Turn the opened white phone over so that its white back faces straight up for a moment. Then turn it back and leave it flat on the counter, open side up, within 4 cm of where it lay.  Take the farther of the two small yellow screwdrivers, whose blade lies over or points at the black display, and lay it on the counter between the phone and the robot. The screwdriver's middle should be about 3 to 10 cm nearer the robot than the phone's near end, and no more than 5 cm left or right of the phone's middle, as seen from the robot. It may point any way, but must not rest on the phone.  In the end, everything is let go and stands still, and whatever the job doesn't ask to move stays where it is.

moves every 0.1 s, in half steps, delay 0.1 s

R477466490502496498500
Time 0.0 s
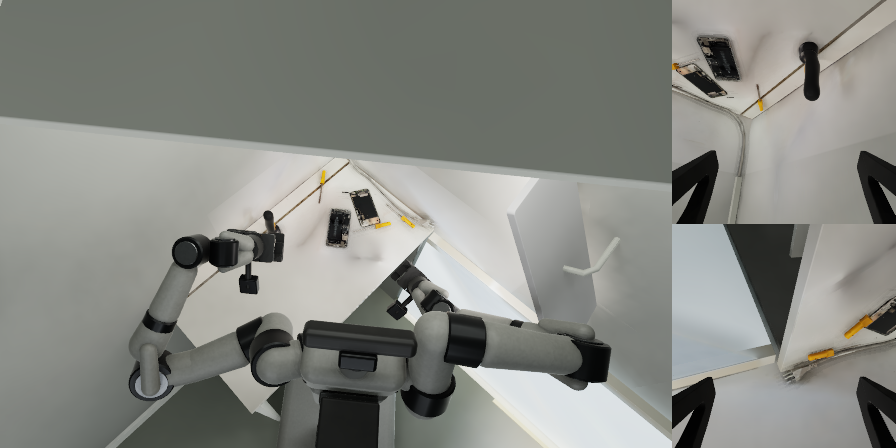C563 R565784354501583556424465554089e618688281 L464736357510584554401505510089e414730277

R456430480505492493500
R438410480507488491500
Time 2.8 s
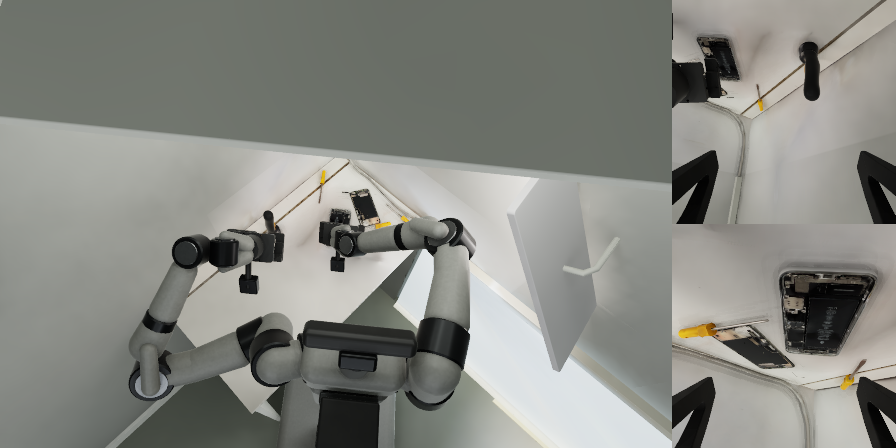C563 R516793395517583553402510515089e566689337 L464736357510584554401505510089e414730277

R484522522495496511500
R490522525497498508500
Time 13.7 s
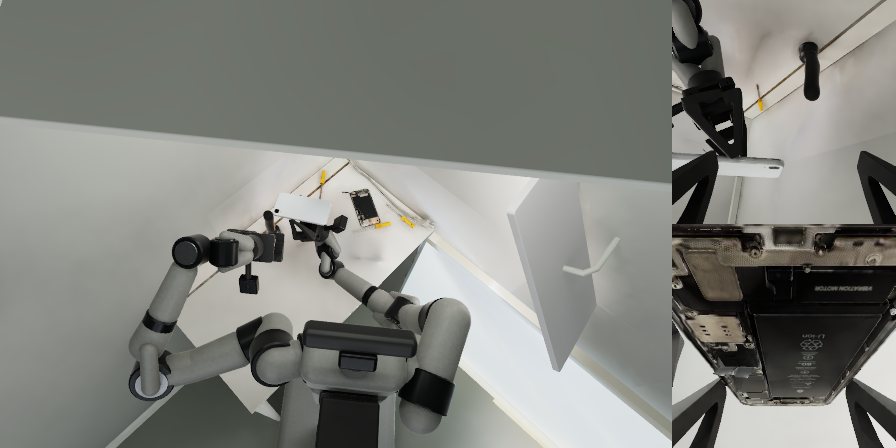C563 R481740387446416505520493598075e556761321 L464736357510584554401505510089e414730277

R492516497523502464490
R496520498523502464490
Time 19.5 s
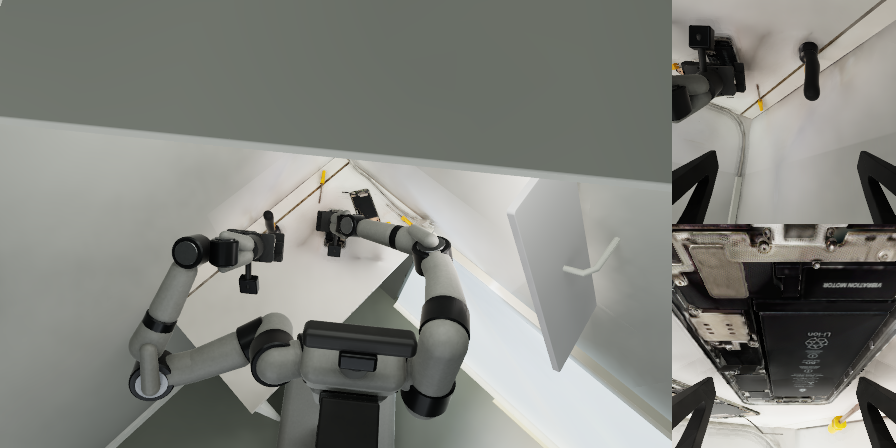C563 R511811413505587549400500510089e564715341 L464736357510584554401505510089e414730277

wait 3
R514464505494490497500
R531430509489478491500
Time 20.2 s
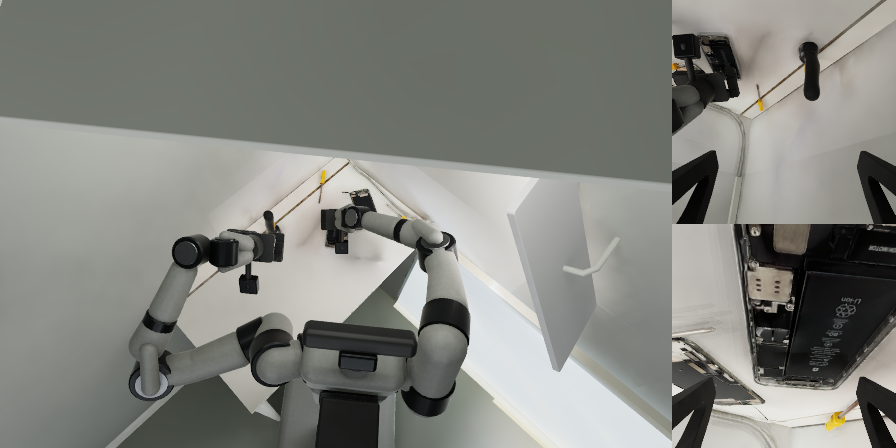C563 R517802414505590544400507496089e566707341 L464736357510584554401505510089e414730277

R564462520486474481500
R566474518486474481500
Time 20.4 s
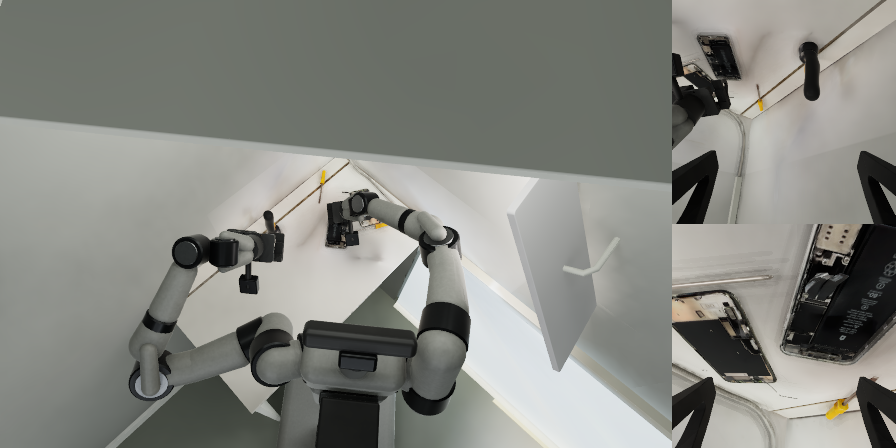C563 R525798416507592539402514486089e565703341 L464736357510584554401505510089e414730277

R541484512491484489500
R533488507491484491460
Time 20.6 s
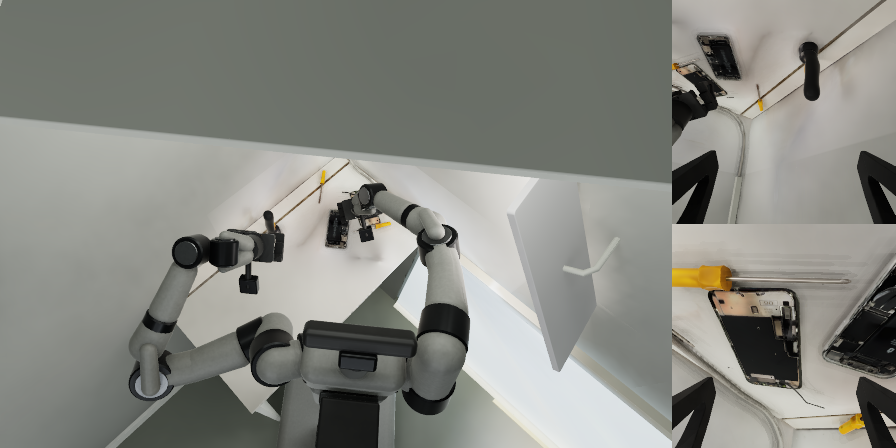C563 R533797418511592536404519481089e564702341 L464736357510584554401505510089e414730277

R544492502487478489460
R547494506489482489460
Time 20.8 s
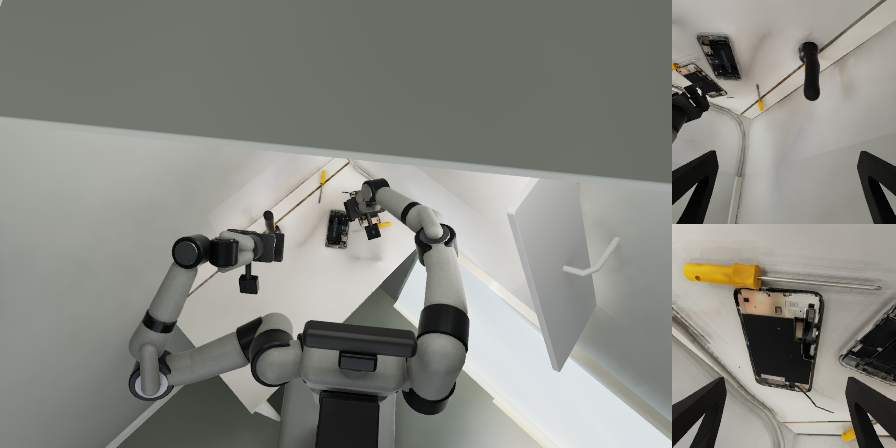C563 R536797417511594533407521471055e562702342 L464736357510584554401505510089e414730277

R557496505491484489476
R558504497489480489492
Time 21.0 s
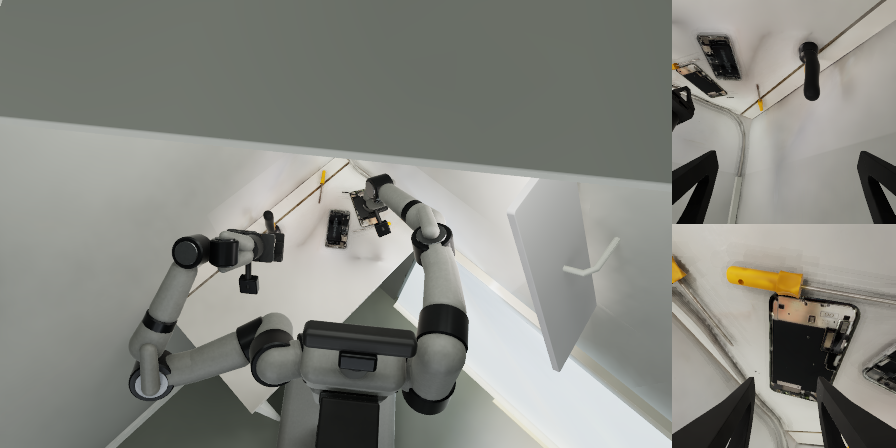C563 R543796419514594531409525466031e561702342 L464736357510584554401505510089e414730277

R555508491489480489500
R559510489491480489500
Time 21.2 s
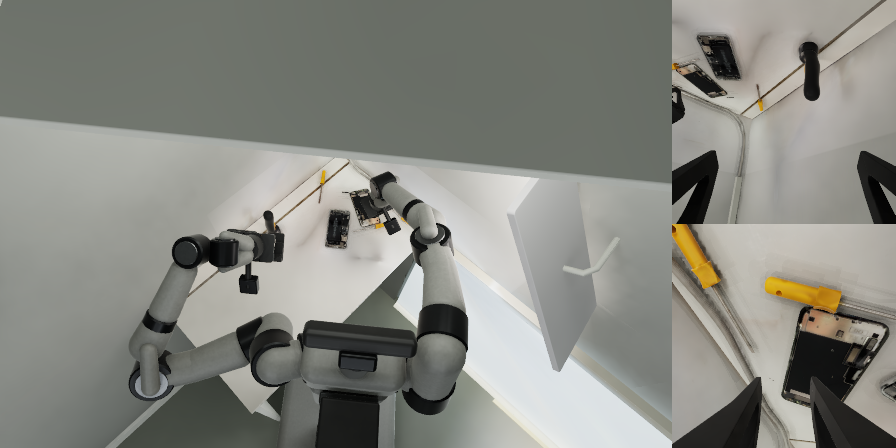C563 R550796419516594529414528458030e561702342 L464736357510584554401505510089e414730277

R561514482489480491500
R565514484491482491500
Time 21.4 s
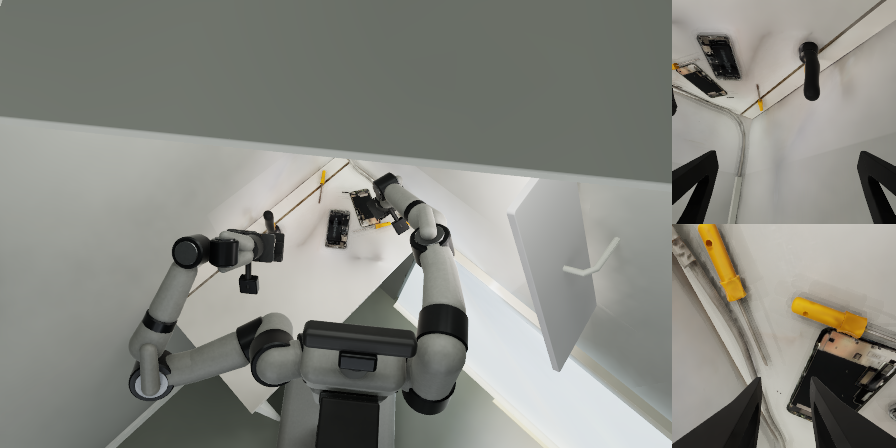C563 R555797417518595527418529450030e562702341 L464736357510584554401505510089e414730277

R543508490495488494500
R531508489498490498500
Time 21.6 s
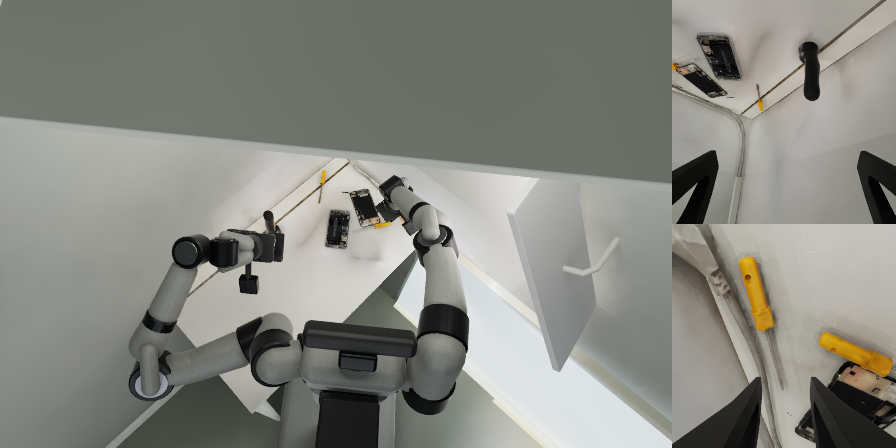C563 R562798416520594526421532447030e564703341 L464736357510584554401505510089e414730277

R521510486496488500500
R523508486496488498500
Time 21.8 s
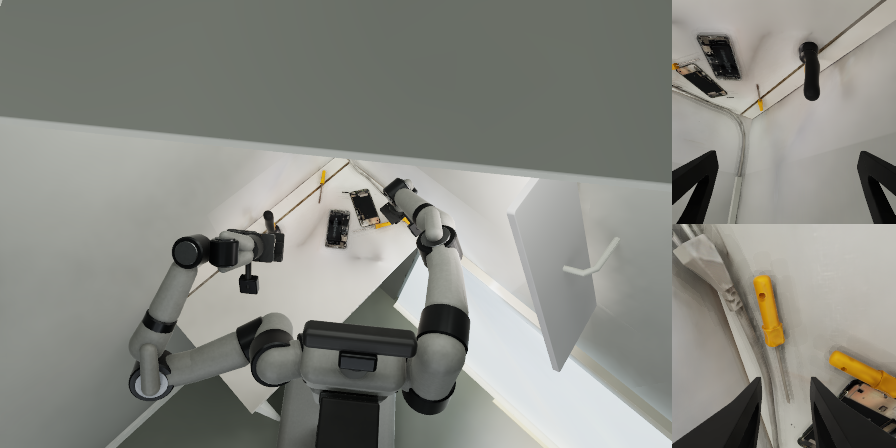C563 R564800414519595525424530442030e566703340 L464736357510584554401505510089e414730277

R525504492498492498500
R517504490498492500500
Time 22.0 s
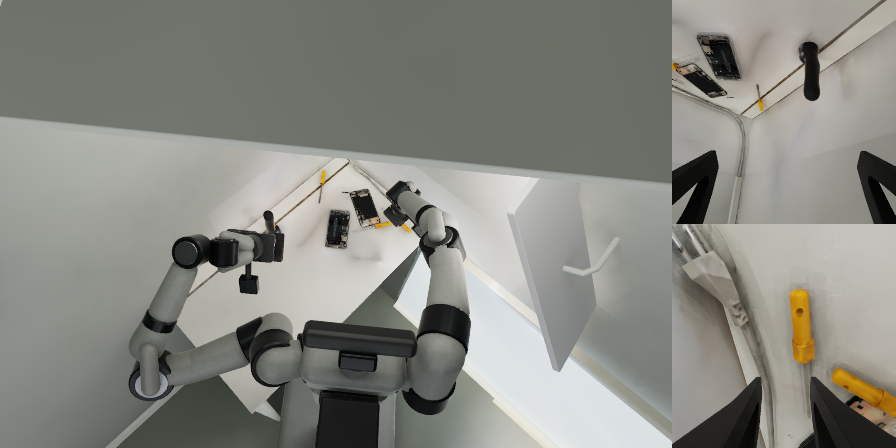C563 R567800413520595525426531440030e567702340 L464736357510584554401505510089e414730277

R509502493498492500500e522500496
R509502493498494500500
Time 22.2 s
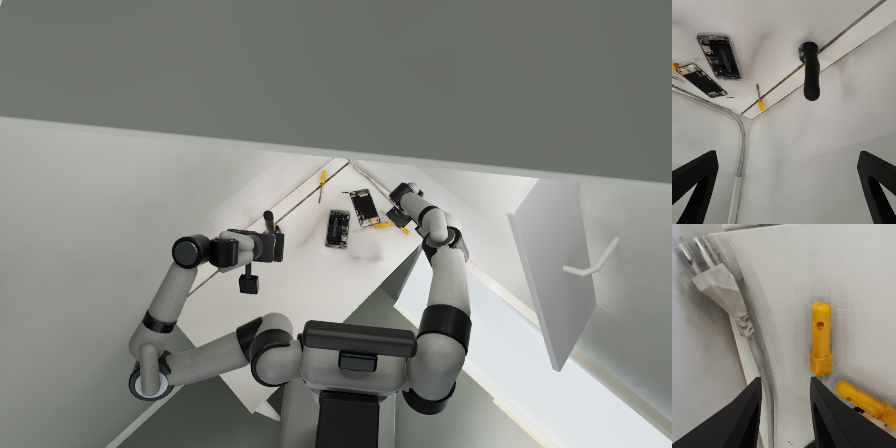C563 R569801413520595526429532437030e569702340 L464736357510584554401505510089e414730277

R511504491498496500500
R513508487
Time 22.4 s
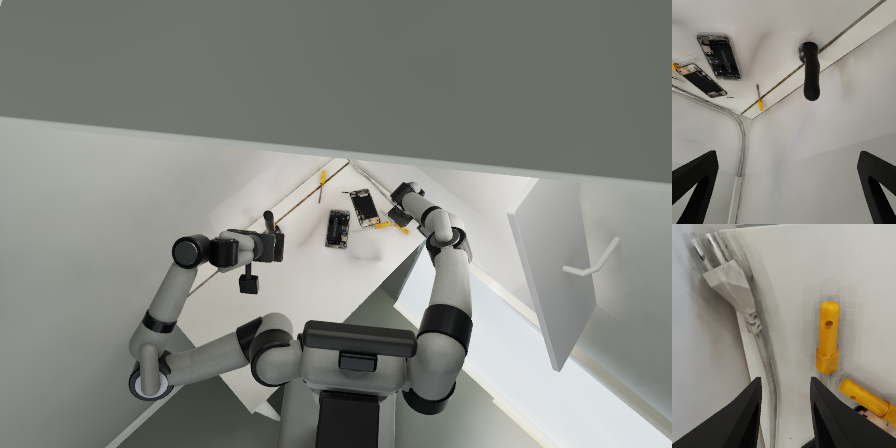C563 R570800413520594526430532437030e571702339 L464736357510584554401505510089e414730277

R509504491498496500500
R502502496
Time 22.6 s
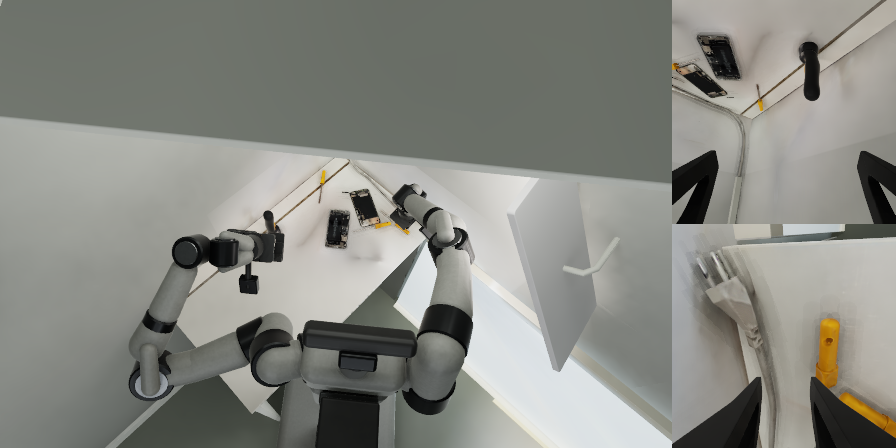C563 R571801412520595525430532436030e571702339 L464736357510584554401505510089e414730277

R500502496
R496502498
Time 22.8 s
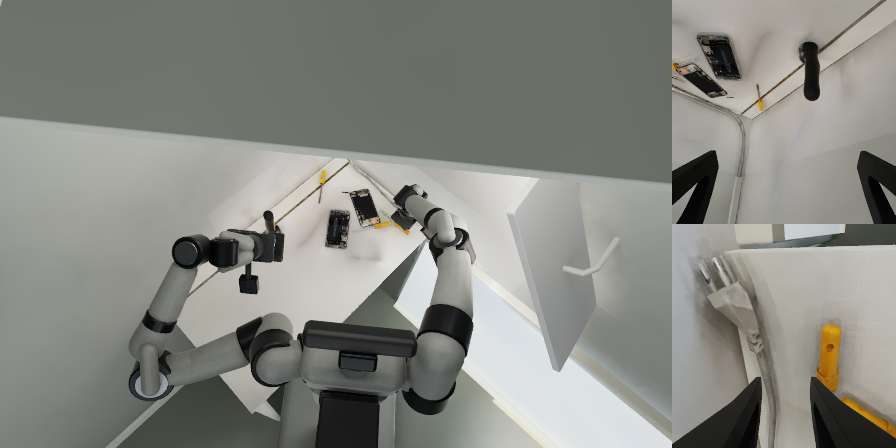C563 R572801412520595525431532436030e572702339 L464736357510584554401505510089e414730277

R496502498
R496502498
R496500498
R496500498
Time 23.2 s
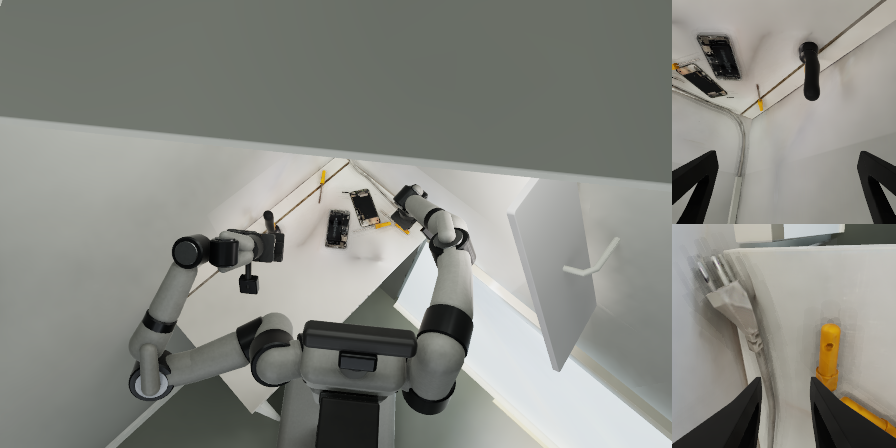C563 R571801411520595525431532435030e572702339 L464736357510584554401505510089e414730277

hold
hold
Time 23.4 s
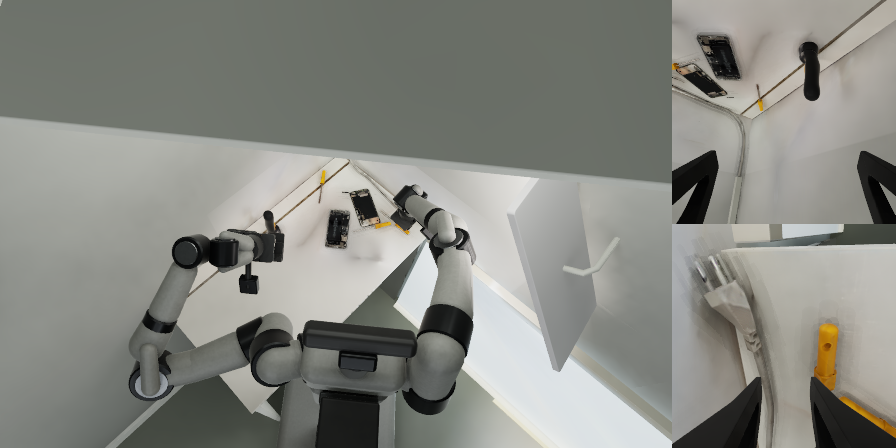C563 R571801411520595525431531435030e572702339 L464736357510584554401505510089e414730277

hold
R495504494498500500500
R493508491496498500500
R493508491494498501500
R491508491494498501500
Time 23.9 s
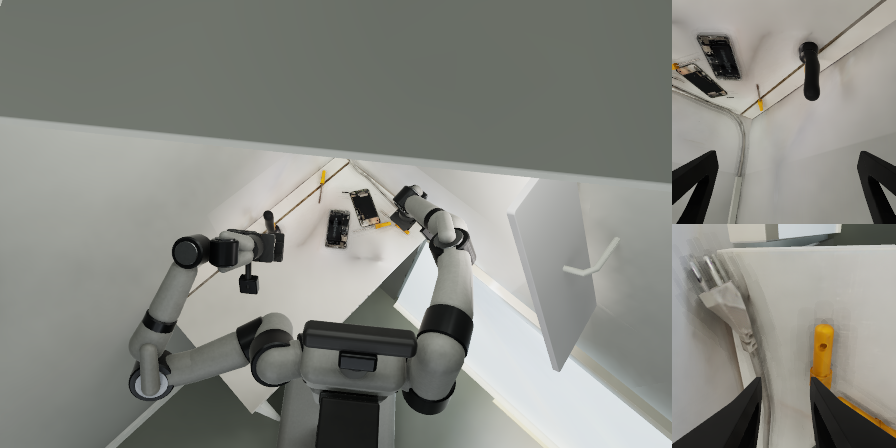C563 R571802410519595524431530434030e572702339 L464736357510584554401505510089e414730277

R489510491494498499500
R491512493494498499500
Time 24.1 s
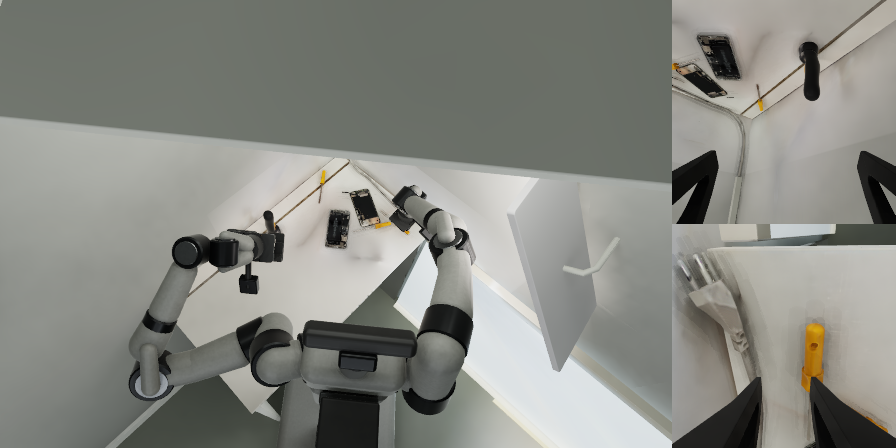C563 R569802410518596522431528433030e571703339 L464736357510584554401505510089e414730277

R495512492494498499500
R495512490494498499500
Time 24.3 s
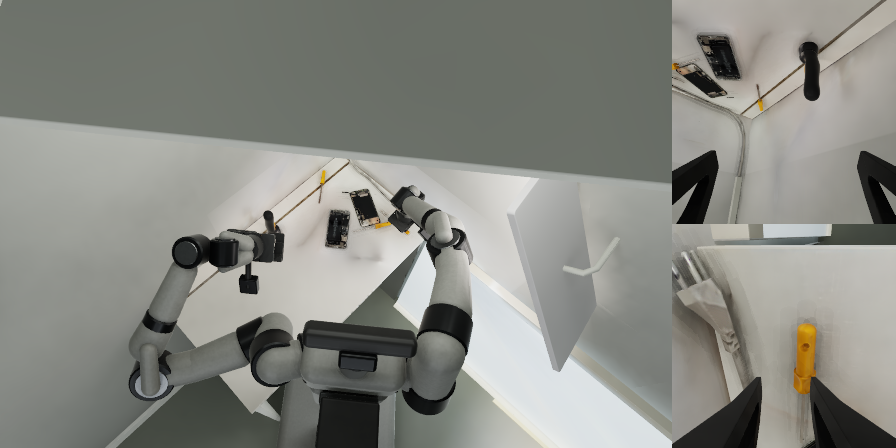C563 R569803409517596520432527432030e570703340 L464736357510584554401505510089e414730277

R495510492494498499500
R495512492494498499500
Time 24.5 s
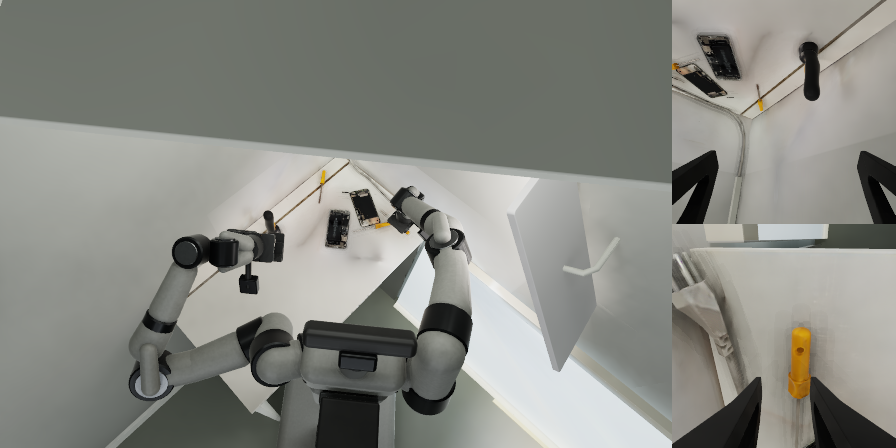C563 R568804408517597519432525431030e570704340 L464736357510584554401505510089e414730277

R497514494494498499500
R497514494494498499500
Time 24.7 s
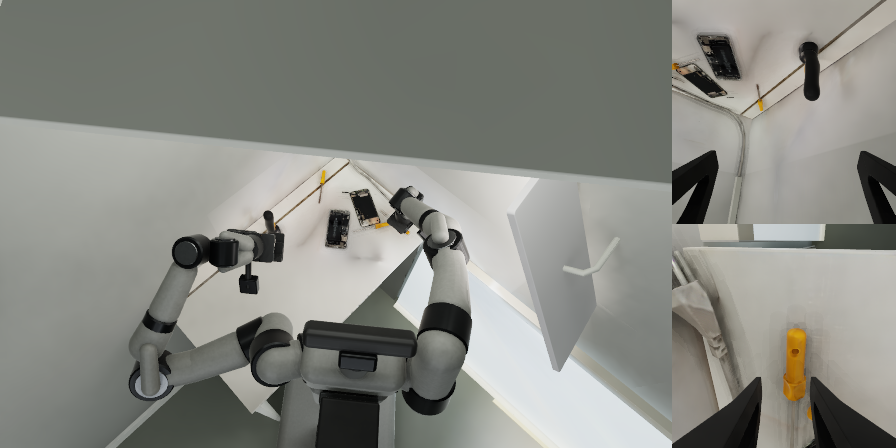C563 R568805408517597517433524430030e569705340 L464736357510584554401505510089e414730277

R498516496
R496516498
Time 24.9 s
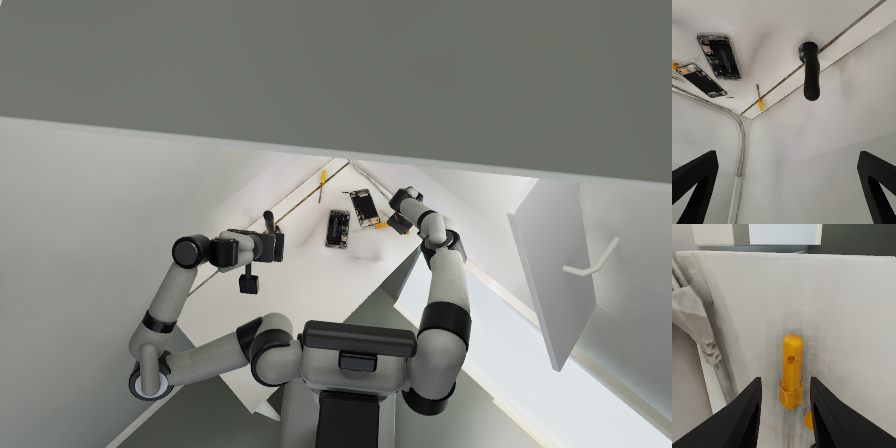C563 R568807408517597516433523429030e568707340 L464736357510584554401505510089e414730277

R498514500
R498514500
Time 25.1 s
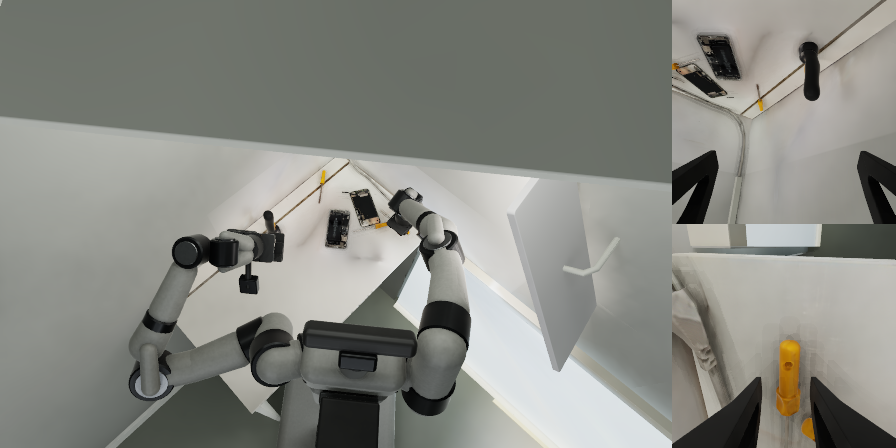C563 R568808407518597515433523429030e567708340 L464736357510584554401505510089e414730277

R496514502
R494514501
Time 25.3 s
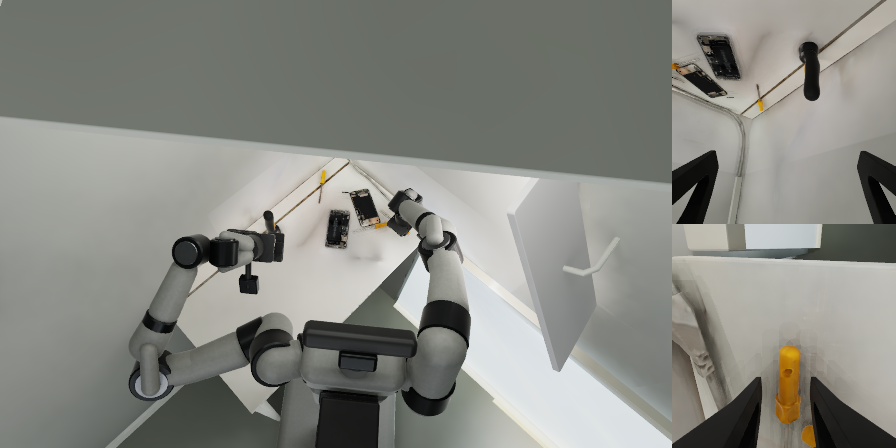C563 R569809407518597515433524429030e567709340 L464736357510584554401505510089e414730277

R494508501
R496502502
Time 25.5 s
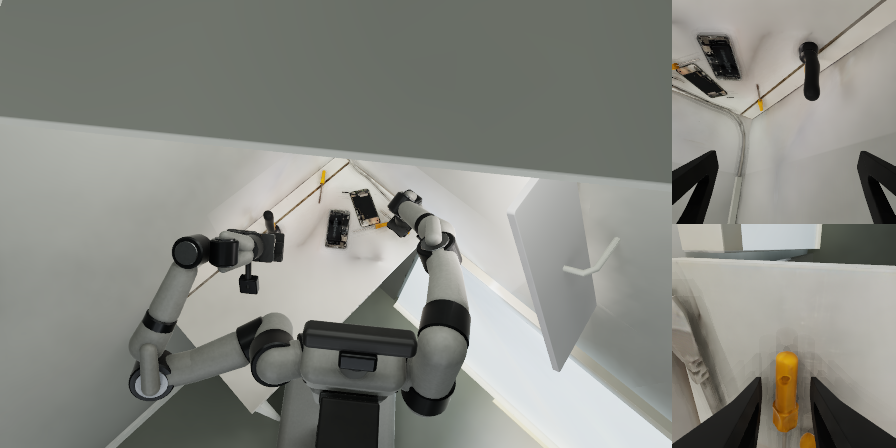C563 R568810407518597515434523429030e567710340 L464736357510584554401505510089e414730277

R498500504
R496500502
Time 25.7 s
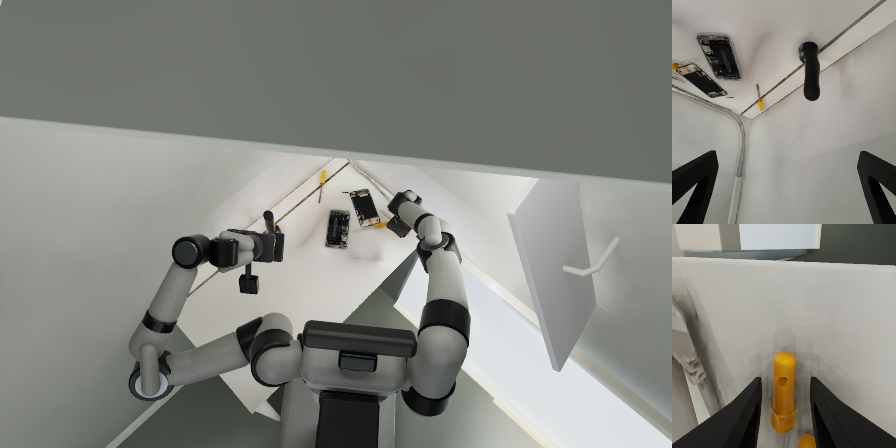C563 R569810407518597515434523429030e567710340 L464736357510584554401505510089e414730277

R496500502
R496500502
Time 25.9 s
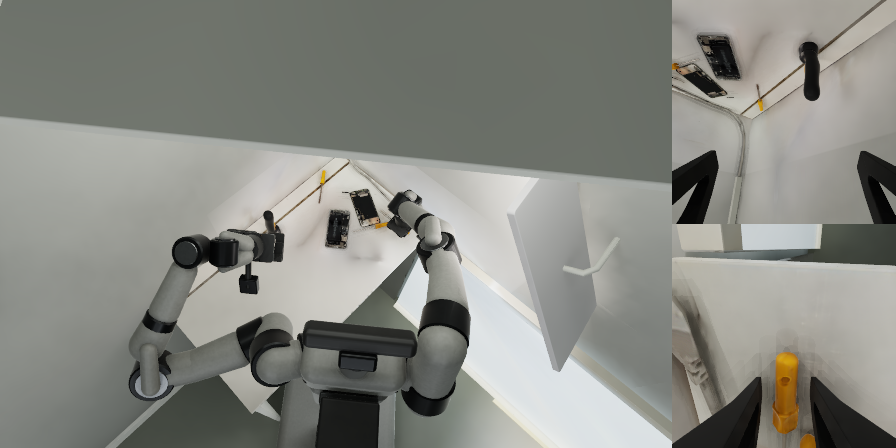C563 R568810407518597515434523429030e566710341 L464736357510584554401505510089e414730277

hold
hold
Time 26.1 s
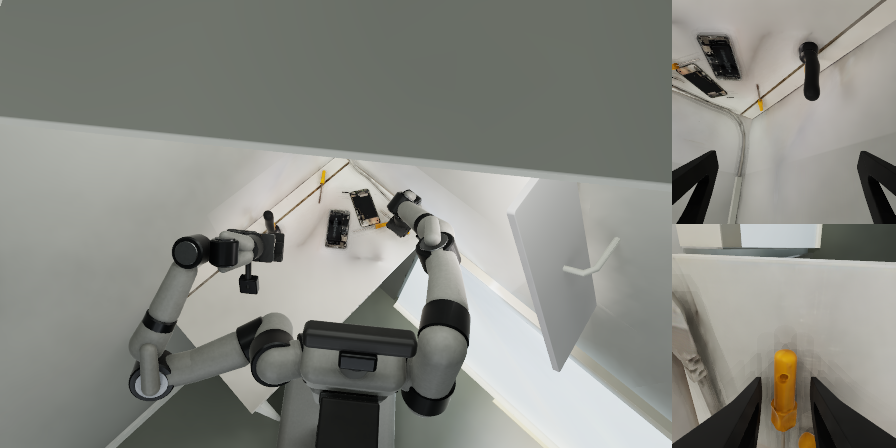C563 R568810407518597515434523429030e566710341 L464736357510584554401505510089e414730277

hold
R500502500500500500488
R500504500500500500488
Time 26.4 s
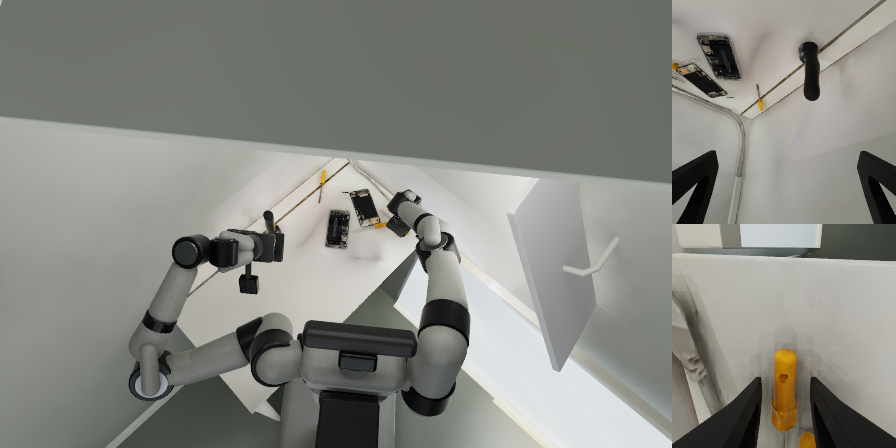C563 R568810407518597515434524429024e566710341 L464736357510584554401505510089e414730277

R498504500500500500494
hold
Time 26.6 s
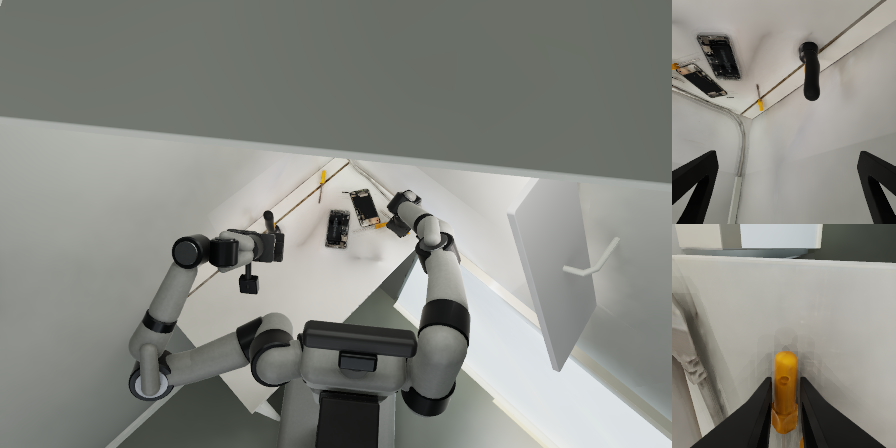C563 R568811407518597515434524429017e566710341 L464736357510584554401505510089e414730277

R498500500500500500483
R500500500500500500483
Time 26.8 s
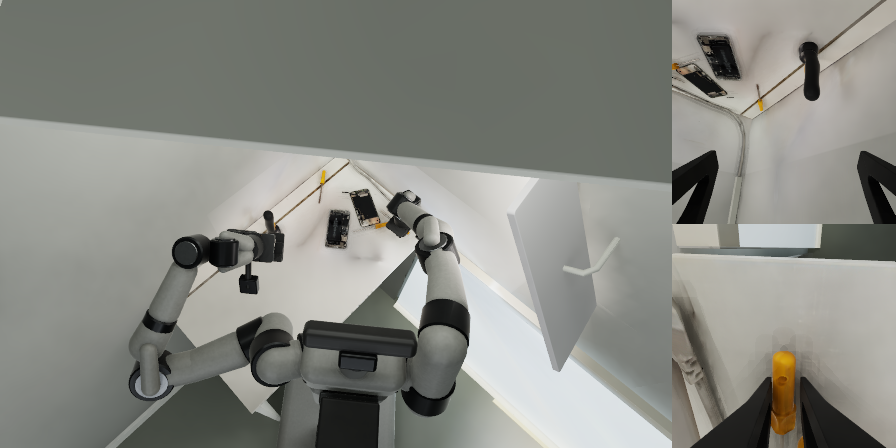C563 R568811407518597515434523429013e566710341 L464736357510584554401505510089e414730277

R500500500500500500489
R500500500500500500489
